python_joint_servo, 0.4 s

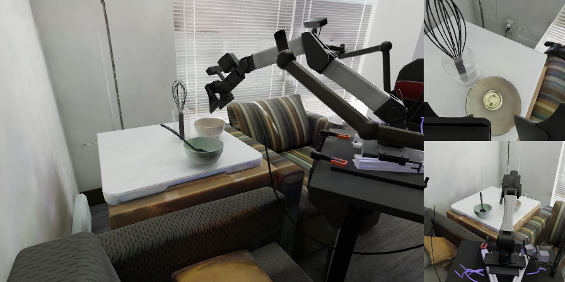R joints -3 148 128 -24 0 0, 642 -31 143, 73 -4 -68, -5 -100 1, 74. Camera 136 860 407, 47 -79 -38, -86 -51 -1
arm.servo_j([-0.047, 2.576, 2.240, -0.414, 0.002, -0.002])
arm.gripper.move(0.074)

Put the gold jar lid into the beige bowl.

arm.servo_j([-0.047, 2.443, 2.119, -0.389, 0.002, -0.001])
